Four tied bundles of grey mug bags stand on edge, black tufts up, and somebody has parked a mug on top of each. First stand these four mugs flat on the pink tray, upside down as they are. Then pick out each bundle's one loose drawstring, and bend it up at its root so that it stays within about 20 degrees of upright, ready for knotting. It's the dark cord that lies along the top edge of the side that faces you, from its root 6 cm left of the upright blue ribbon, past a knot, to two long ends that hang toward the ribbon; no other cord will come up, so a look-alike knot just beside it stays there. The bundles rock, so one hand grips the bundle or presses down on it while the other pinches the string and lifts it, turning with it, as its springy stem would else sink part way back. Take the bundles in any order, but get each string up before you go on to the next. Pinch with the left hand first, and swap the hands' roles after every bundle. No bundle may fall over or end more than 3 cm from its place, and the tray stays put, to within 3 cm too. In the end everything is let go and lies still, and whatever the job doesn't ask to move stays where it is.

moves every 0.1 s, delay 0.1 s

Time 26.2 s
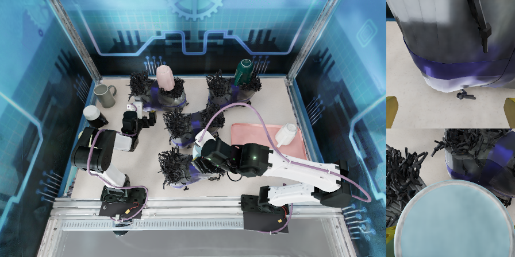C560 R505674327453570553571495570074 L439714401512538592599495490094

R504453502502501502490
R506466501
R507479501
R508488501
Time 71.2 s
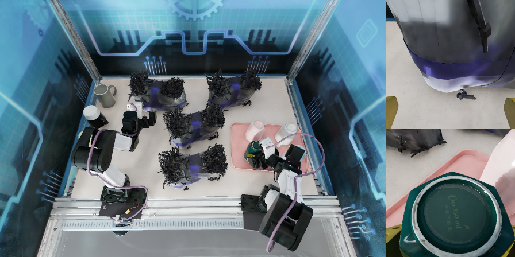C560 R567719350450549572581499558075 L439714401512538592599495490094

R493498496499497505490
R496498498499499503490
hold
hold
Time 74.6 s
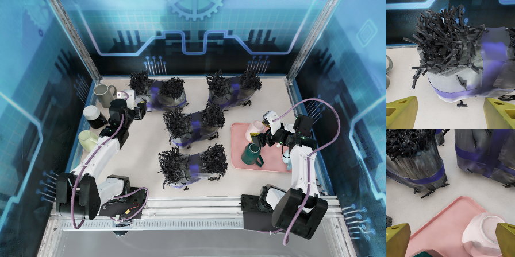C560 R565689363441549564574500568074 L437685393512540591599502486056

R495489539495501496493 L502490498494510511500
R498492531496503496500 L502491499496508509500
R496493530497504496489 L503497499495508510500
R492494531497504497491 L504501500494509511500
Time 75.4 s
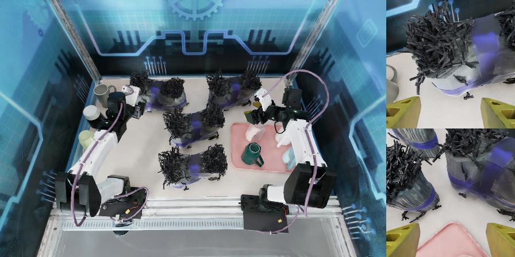C560 R556681382439553559570500572057 L439682393516549586594518472051

R481495538499503498495 L503500502494510512500
R487497531499504498500 L503499501495508509500
R487498531500505498493 L503500500495508509500
R484497533500505498493 L503501500494509510500
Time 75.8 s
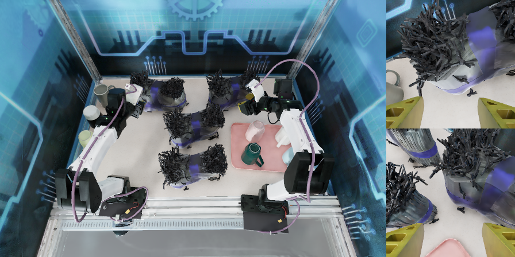C560 R549678391438554558568500573049 L439682394517554583590527464047

R477497538500504498494 L504501502494510511500
R483499531500505498500 L504500501495508509500
R483500529501505499492 L504501500495509509495
R480500530501506499493 L504501500494509510495
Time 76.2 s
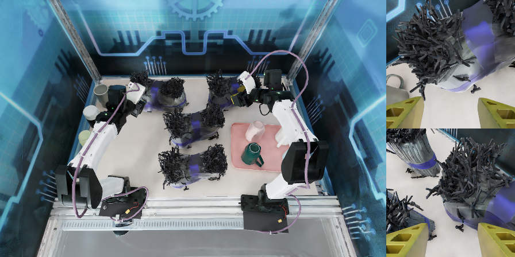C560 R542677399437554557567499574042 L440682395517558580585533458046

R473498535501505499500 L505500501493510511500
R479500529501505499500 L505500500494509509500
R479501527501505500493 L504502499494509510500
R476502527501506500493 L504503499494509510500
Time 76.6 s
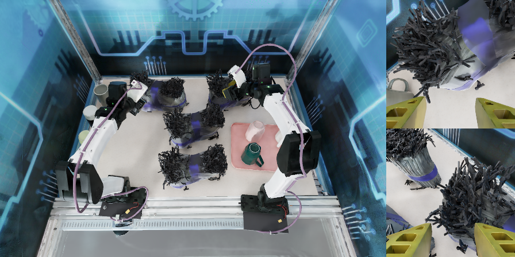C560 R532676405436553556566499575036 L440682396516562577578539452043

R469501531502506500495 L505503500493510512500
R475502525501505500500 L505502499494508509500
R475503523501506501493 L505501499494509510494
R473502524501506501493 L504502498494509511494
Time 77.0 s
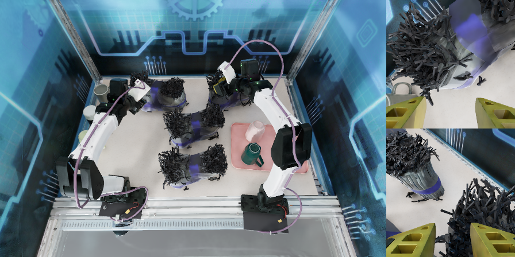C560 R522675410435552556565499576029 L441682396516567573570544444042

R467502527502506501495 L504502500493510512500
R472503522502505501500 L503503499494507510500
R472505519502505502493 L502503499494507511500
R471505519502506502494 L503503498493508512500
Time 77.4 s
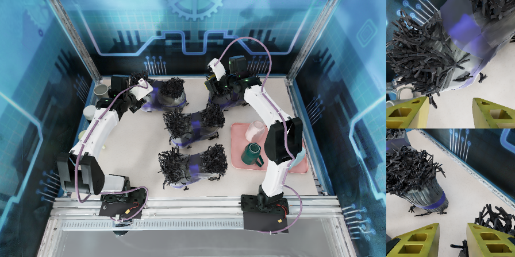C560 R510675414433550555564500577020 L442682397516571569561548437038

R464503523503506503500 L503502499493509513500
R470504519502506502500 L502502498494507511500
R469505517502506502493 L501504497494507511494
R469505518502507502493 L501504498493507512494
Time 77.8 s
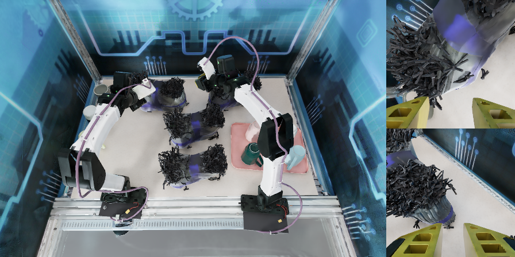C560 R500676417432548555563501577016 L443681398514574566552551432037

R463504520503507503500 L501503499492508513500
R470506517502506503500 L501503499493507511500
R469507516502506503500 L500504497493507511500
R468506517502506503500 L500505496493507512500
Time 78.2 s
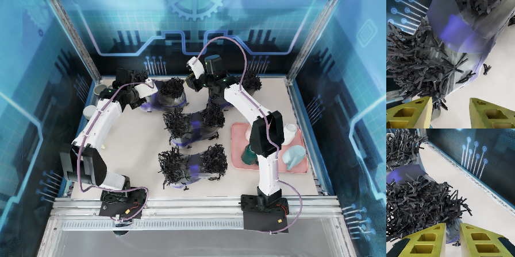C560 R488676418430546555563501578011 L443681399511577563542554427033

R462504519503506504500 L502504497492508514500
R470505516502506503500 L501504497493507511500
R469510514501506502495 L500504497493508512495
R469512515500507501495 L499505497492508514495
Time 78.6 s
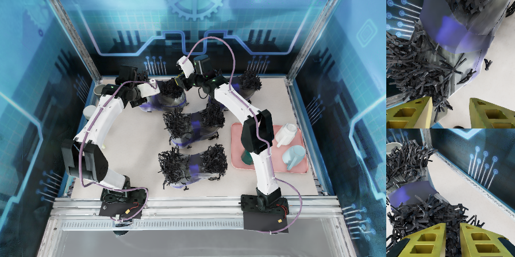C560 R477676420428542555562502579009 L444681399508580559531555422032

R468514517500507501494 L500504498492509514500
R480525510496507496500 L502504498491510517500
R494536505492506492500 L500505497490511518500
R505534504491507492500 L500505496491509515500
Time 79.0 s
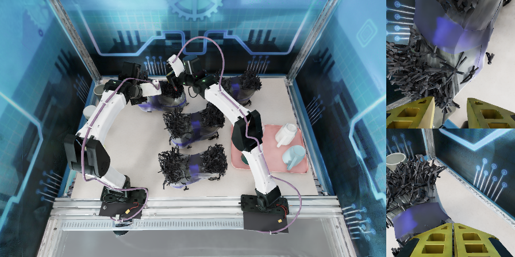C560 R466676422427540556562502579000 L445681401503583556518555418028

R507532505493507493500 L498508497490510516494
R508531505495507494500 L498509497490510518494
R506528506497506495500 L499509497491509515500
R506529505497506496500 L498511497492507513500
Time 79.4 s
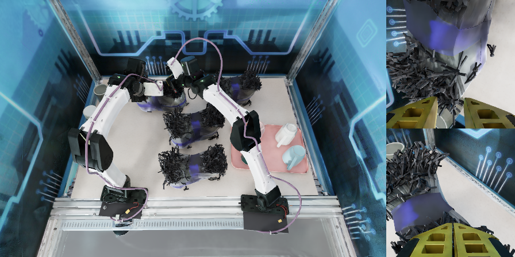C560 R467680421429545554562503578000 L445681402497585552503552415023

R506528505497506496500 L495512497493505510500
R506524506498506497500 L496511499494504509500
R505516507500506498500 L497512500494504508500
R505514507501506499500 L498511501494503508500
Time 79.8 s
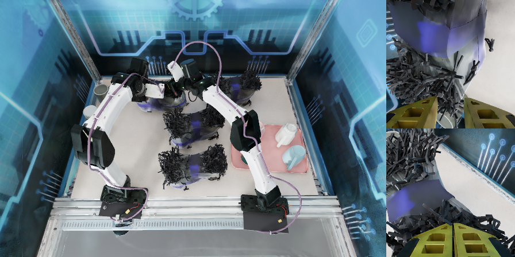C560 R467685421431549553562504578000 L445684402493587549494549413023

R505513507501506499500 L499510502495503507500
R506512506501506499500 L499508500495502506500
R507512505500505498500 L499506498496502504500
R507512503499505498500 L499504497496501503500
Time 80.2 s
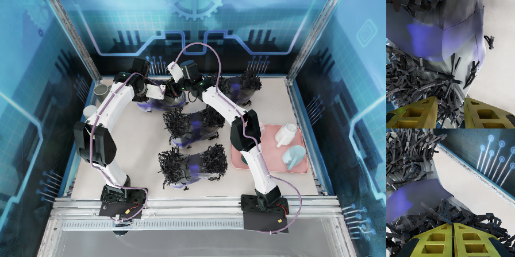C560 R467686422430547554563503578000 L444686404490587548491547412023

R506511503498505497500 L499503497497501503500
R507511503498505497500 L499503497497501503500
R507511503498505497500 L499503497497501503500
R507511503498505497500 L500503497497500502500
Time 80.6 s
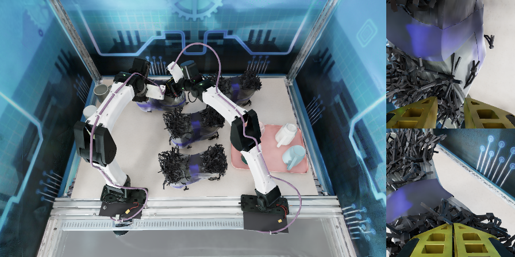C560 R467686422430546554563503578000 L444686404490587548489547412023

R506511502498505497500 L500503497497500502500
R506510502498504497500 L499503497
R506510502498503498500 L499502497
R505510502498502498500 L499501498
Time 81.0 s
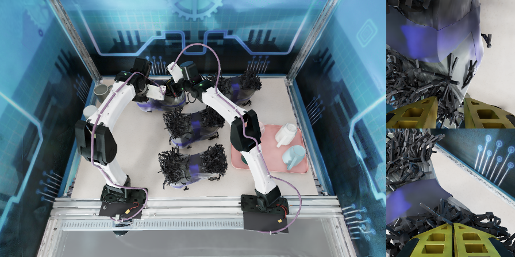C560 R467686422431546556564503576000 L444687403488588546488545411023

R505510501498502498500
R504509501498501498500
R504509501
R503508500
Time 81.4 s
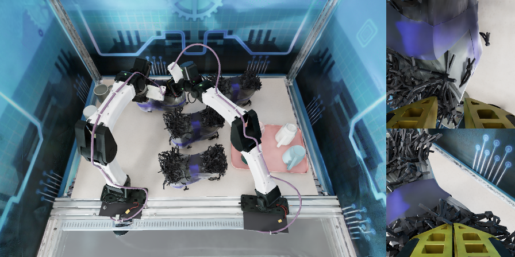C560 R467686422432546557565502576000 L444687403488588545488544411023

R503508500
R503508500
R502508499 L502504504
R502508497 L504508507500498499500
R502508497 L505511510
R502507498 L505511512501497499500
R501507498 L504507512502497499500
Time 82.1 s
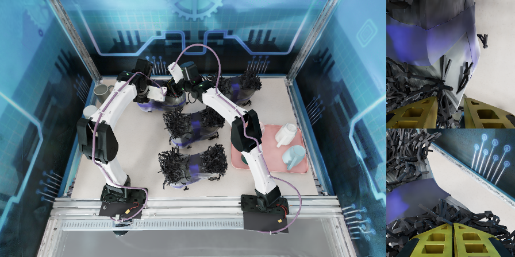C560 R468687422433547558566502575000 L445690403487590542488541409023

R500507498 L503503513504497499500
R500507497 L503502513504497498500
R500507497 L502501513505498498500
R500507498 L502502512504498498500
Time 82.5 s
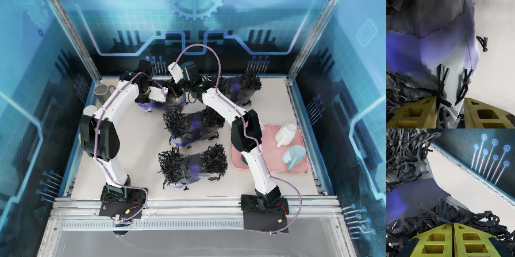C560 R468687422433547558566502575000 L445692405486590542489540409023

R500507497 L501504512504498498500
R500507497 L500504511503498498500
R500507498 L500503510503498498500
R500507497 L500502508503498498500
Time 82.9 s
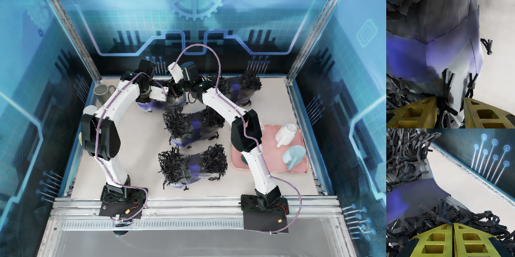C560 R468687422433547558566502575000 L446693406486589543489541410023

R500507497 L500501507503498498500
R500507497 L499501507503498499500
R500507497 L499502506503498499500
R500507498 L499502505
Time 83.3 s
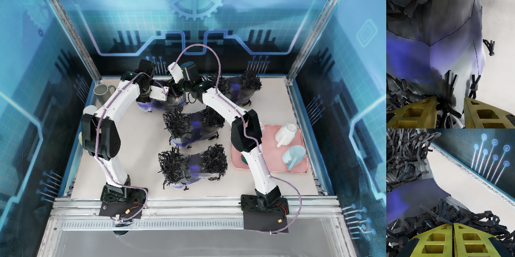C560 R468687422433547558566502575000 L446693407487589544490543410023

R500507498 L499503503
R500507497 L499505500
R500507497 L499505498
R500507497 L499504498
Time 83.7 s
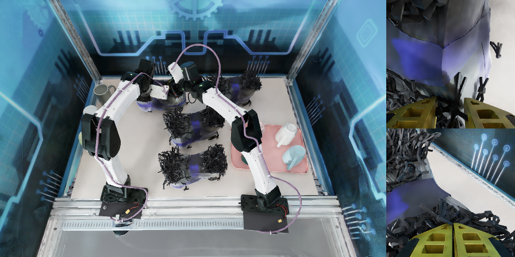C560 R468687422433547558566502575000 L446693408487588546491545411023

R500507498 L499502499
R500507497
R500507497
R500507497 L500501499499500500495
R500507497 L500501499499500500495
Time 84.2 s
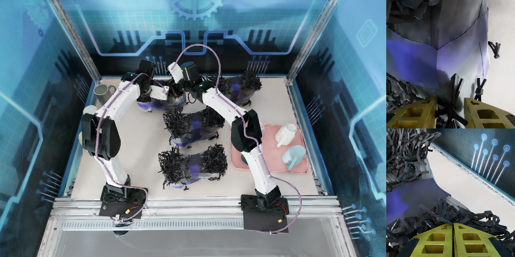C560 R468687422433547558566502575000 L446693408487588546491545411022

R500507497 L500501499499500500493
R500507497 L500501499499501500493
R500507497 L500501499499501500493
R500507497 L500501499499501500494
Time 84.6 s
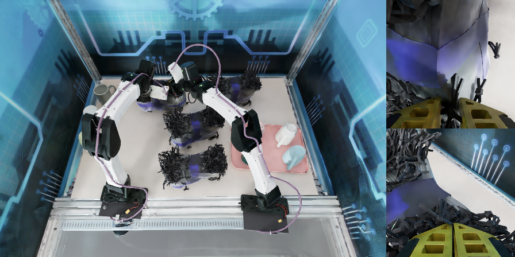C560 R468687422433547558566502575000 L446693408487588546491545411014

R500507497 L500501499499501500495
R500507497 L500500499499501500495
R500507497 L500501499499501500495
R500507497 L501501499499501500495
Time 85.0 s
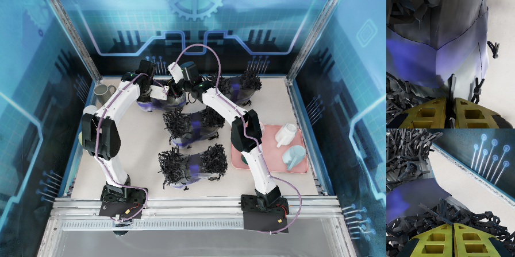C560 R468687422433547558566502575000 L446693408487588546491545411007

R500507497 L500500499499500500495
R500507497 L500500499499500500495
R500507497 L500500499499500500506
R500507497
R500507497
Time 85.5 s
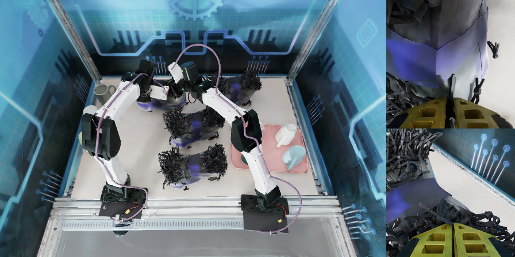C560 R468687422433547558566502575000 L446693408487588546491545411007

R500507497
R500507497
R500507497
R500507497
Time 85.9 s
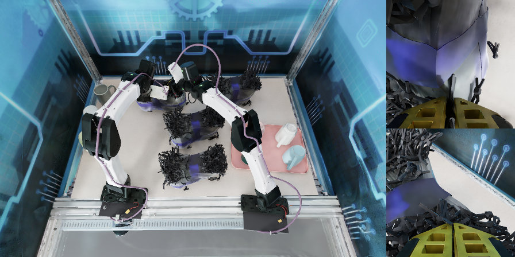C560 R468687422433547558566502575000 L446693408487588545491544411007

R500507497
R500507497 L502498499500501495500
R500507497 L504496499499502490500
R500507497 L505494499498502483500
R500507497 L506492498498502477500
R500507497 L505491497498502474500
R500507497 L506490496498502473500
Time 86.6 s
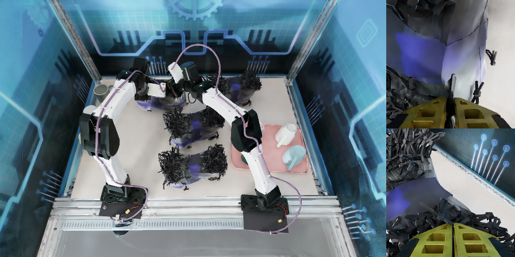C560 R468687422433546558566502575000 L445693409499590544497544410007

R501507498 L506488495499501473500
R502508498 L506486494499501472500
R502508498 L506485494499501472500
R502508498 L505485493499500472500
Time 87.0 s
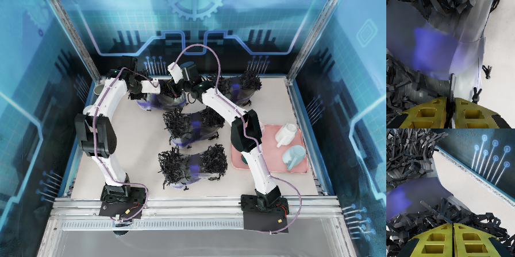C560 R467686422433546558566502575000 L445691410522589541506541409007

R502507498 L503485493499500473500
R502507498 L502486494500499473500
R502507498 L501486495500499473500
R502507498 L501487496500499473500
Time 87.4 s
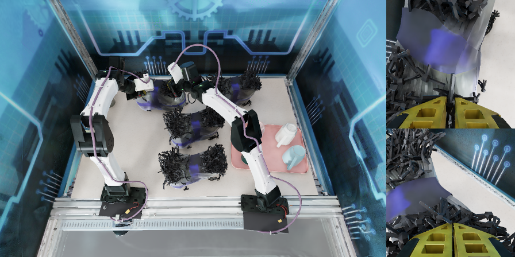C560 R467686422433546558566502575000 L444689409544581538516535408007

R502507498 L500488497500499473500
R502507498 L500489498500499473500
R502508498 L501490500500500473500
R502508498 L501491501500500473500
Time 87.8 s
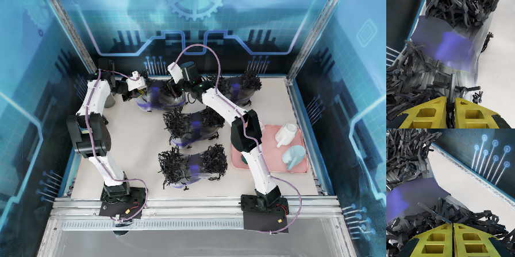C560 R467687422433546558566502575000 L441686408561569538526528408007

R501507498 L501492502501501472500
R500506497 L500493501501500473500
R500506497 L499495501500500477500
R500505498 L499498501500500482500
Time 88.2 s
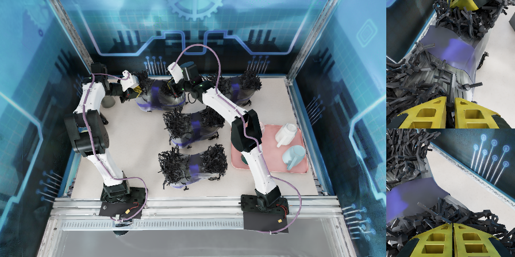C560 R468687422433546558566502575000 L439685408576553538532520407007

R500506497 L500498501500500489500
R500505497 L501498501501500493500
R500505497 L502498501501500496500
R500505497 L502499501502500497500
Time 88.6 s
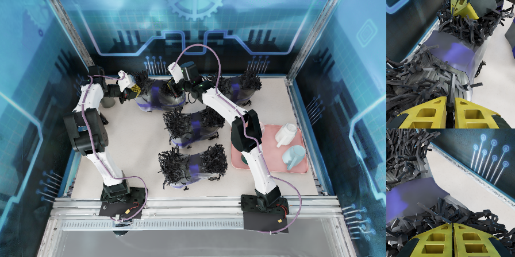C560 R468687422433546558566502575000 L438685409581546537534515407007

R499505497 L501499501502500497500
R499505497 L501499501502500497500
R499505497
R499505497
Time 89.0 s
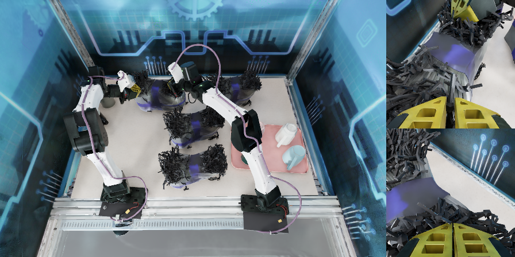C560 R468687423433546558566502575000 L439685409582543537535514407007

R499505497
R499505497
R499505497
R499505497
